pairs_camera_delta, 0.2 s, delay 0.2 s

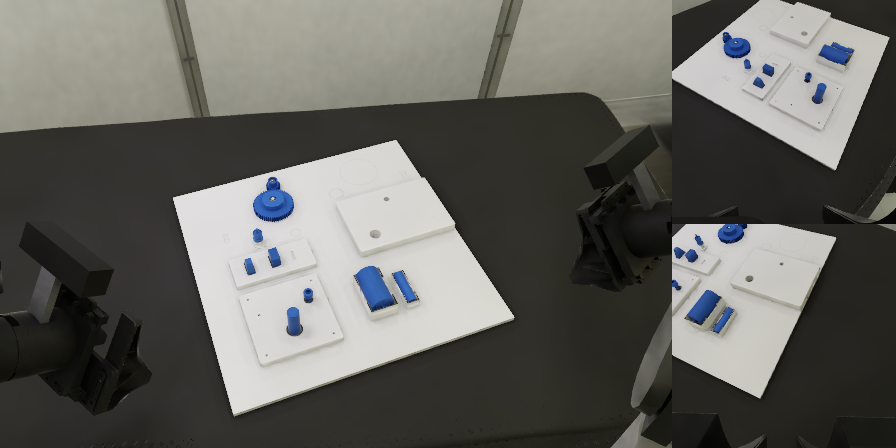R 298 58 747, -50 13 86, 72 -48 50, 25. L -230 143 662, 49 -1 87, 78 45 -43, 73. Camera 711, -1 -66 -75

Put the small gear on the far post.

R: position x=+5 y=-14 z=-5 rotation rx=+2.7 ry=+0.1 rz=-1.3 grip=-1 | L: position x=+0 y=+0 z=+0 grip=+1
